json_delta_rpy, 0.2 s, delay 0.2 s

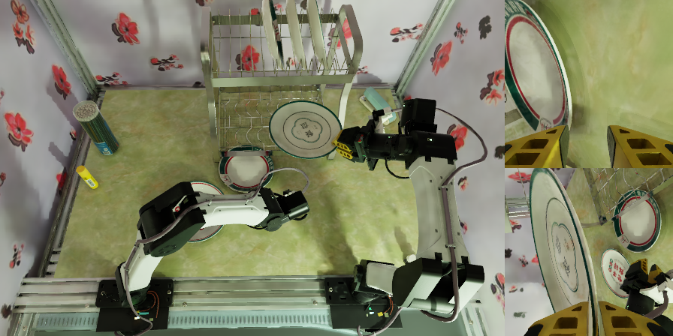R 283 -211 299, 43 75 -49, -26 -42 -87, 5. L 258 -25 40, 65 16 -74, -72 -19 -67, 29. Camera -171 0 951, 51 -1 -86, -1 -100 1

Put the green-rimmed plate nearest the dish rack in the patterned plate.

{"right": {"grip": 0.00}, "left": {"rotation": {"roll": -0.1, "pitch": 0.1, "yaw": -0.2}, "grip": 0.33}}
